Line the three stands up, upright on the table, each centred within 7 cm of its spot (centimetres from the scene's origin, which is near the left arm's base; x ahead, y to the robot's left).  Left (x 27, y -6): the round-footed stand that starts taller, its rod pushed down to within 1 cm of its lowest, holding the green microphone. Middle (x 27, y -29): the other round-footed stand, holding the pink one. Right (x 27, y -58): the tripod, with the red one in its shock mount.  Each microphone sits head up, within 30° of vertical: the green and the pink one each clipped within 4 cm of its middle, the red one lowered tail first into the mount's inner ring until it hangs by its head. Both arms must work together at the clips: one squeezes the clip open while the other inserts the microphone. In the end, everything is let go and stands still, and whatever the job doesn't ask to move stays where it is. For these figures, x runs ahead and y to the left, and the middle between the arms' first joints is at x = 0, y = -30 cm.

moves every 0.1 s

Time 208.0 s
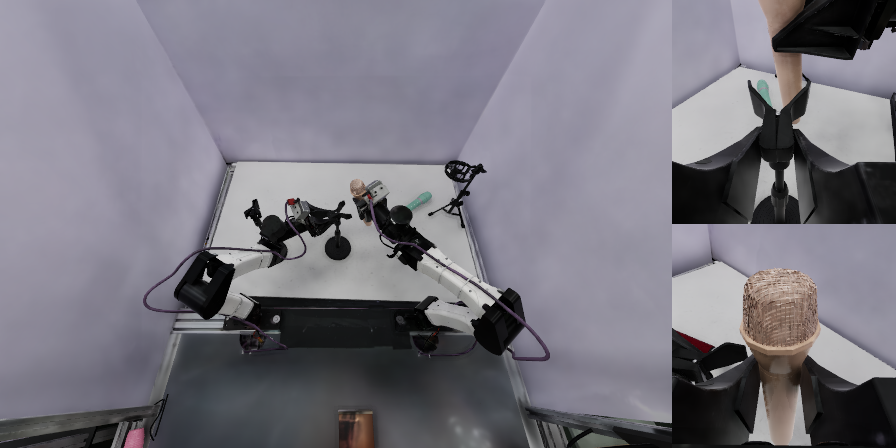C559 R519659376444499583582480554034 L500676365591478535535499406025

R495475497509497505490
R496475497509498505490
R497475497509498505490
R497477498508498504490
R498482498506499504490
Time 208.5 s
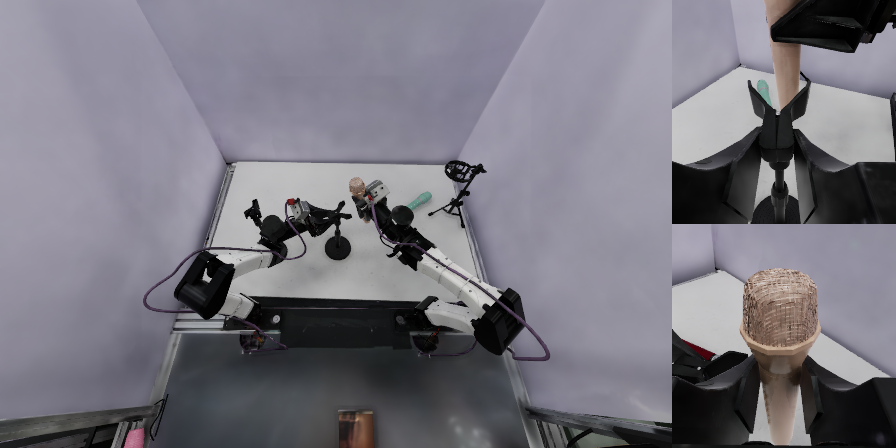C559 R518657375443495582581479555034 L500676365591478535535499406025

R499486498504499503490
R500493498
R501497499
hold
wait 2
R498501499
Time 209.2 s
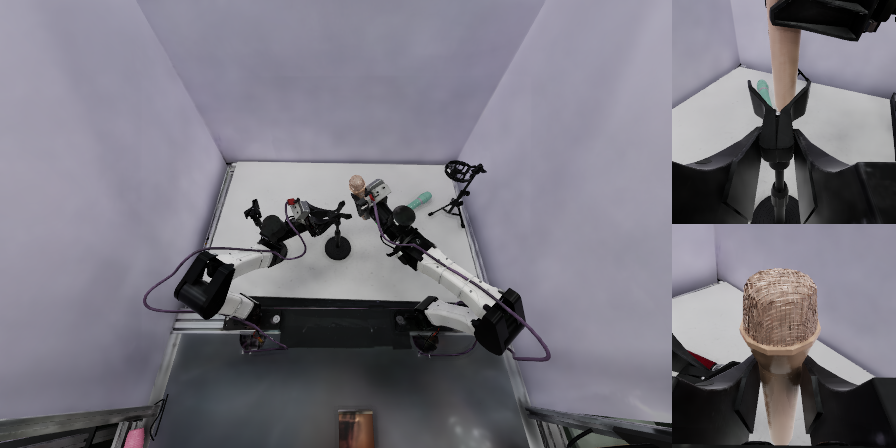C559 R518653375442490581581479555034 L500676365591478535535499406025

R493502500
R485505499
R479507498
R475512498
R474514498499503498490
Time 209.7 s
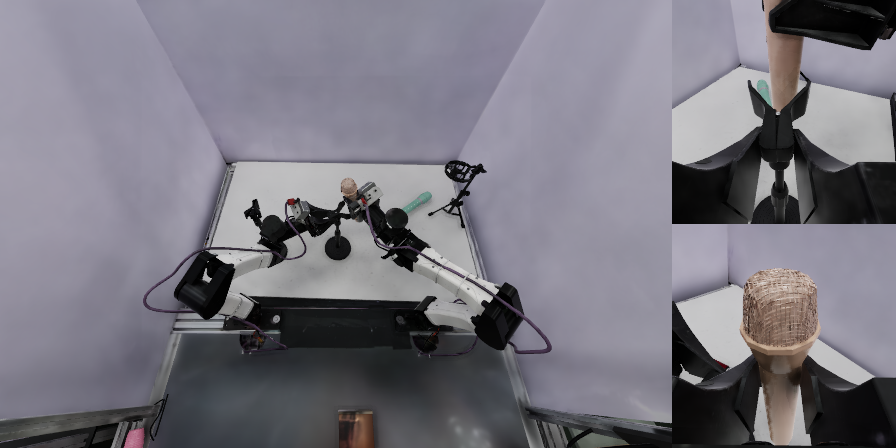C559 R511653372439489579579479558034 L500676365591478535535499406025

R478512499499504499490
R482509500500505499490
R490506503500505500490
R496504504500505500490
R500504505500504500490
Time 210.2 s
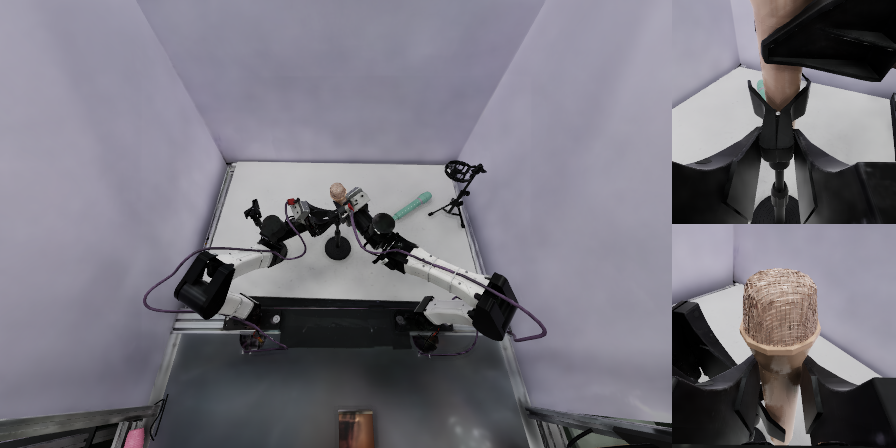C559 R504655370440490579579479557034 L500676365591478535535499406025

R501504505500504500490
R500505505500503499490
R500506504
R499507504
R499508503
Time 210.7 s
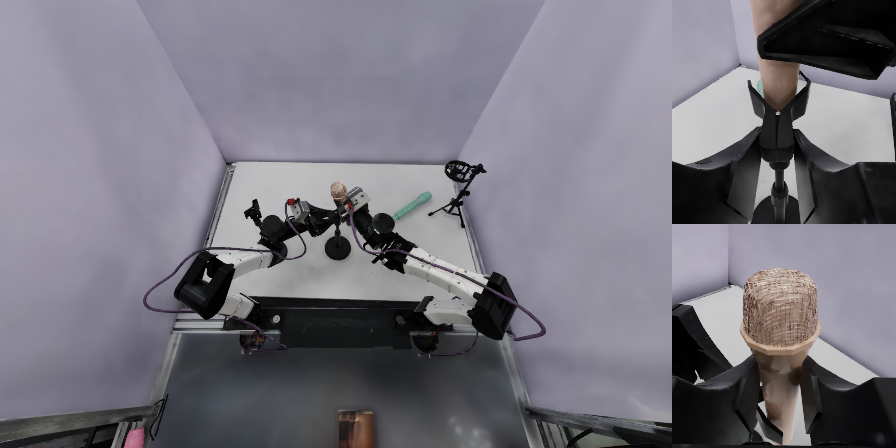C559 R504655371441489580580478556034 L500676365591478535535499406025

R499506502
R500503501
hold
hold
hold
L500500500500500500533
